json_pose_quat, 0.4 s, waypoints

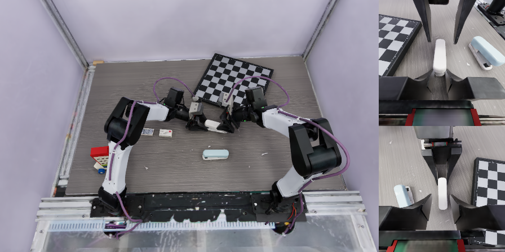R 321 -105 78, 22 83 -51, 97 -26 -1, 50. L 338 -51 21, -23 -93 -28, -97 24 0, 29. Camera -176 -5 948, 48 3 -87, -1 -100 -4
{"right": {"position": [0.321, -0.105, 0.078], "rotation": [0.304, -0.689, -0.528, -0.392], "gripper": 0.050}, "left": {"position": [0.338, -0.051, 0.021], "rotation": [0.472, 0.494, -0.628, 0.372], "gripper": 0.029}}

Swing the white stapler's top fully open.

{"right": {"position": [0.321, -0.106, 0.078], "rotation": [0.303, -0.691, -0.529, -0.390]}, "left": {"position": [0.334, -0.050, 0.016], "rotation": [0.477, 0.498, -0.626, 0.364], "gripper": 0.015}}
